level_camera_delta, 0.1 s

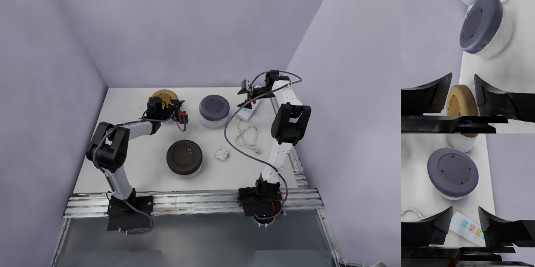R 221 698 631, -86 47 21, 3 -37 93, 68. L -80 715 586, 82 25 51, 10 82 -56, 60. Camera 857, 1 86 51, 100 -2 0

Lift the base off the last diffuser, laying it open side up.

R496541480465500526501 L531504515543516525506
